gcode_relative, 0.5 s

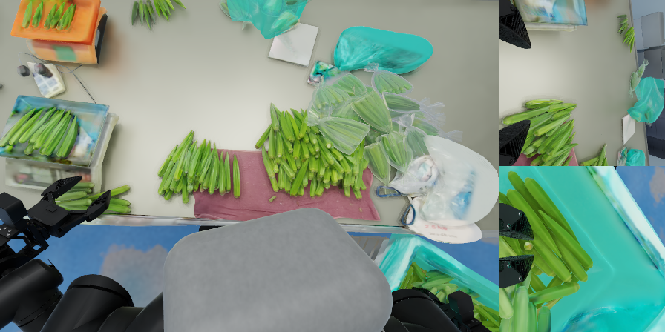R -46 -592 -87, 36 13 -93, 34 -94 0, 19. L 274 445 211, 77 -31 -55, -37 -93 0, 92. Camera 153 11 862, 27 1 -96, 3 -100 0

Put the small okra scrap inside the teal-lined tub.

T1 G91 G1 X0.4 Y0.4 Z-0.2 A0.1 B0.2 C0.1 S24.1
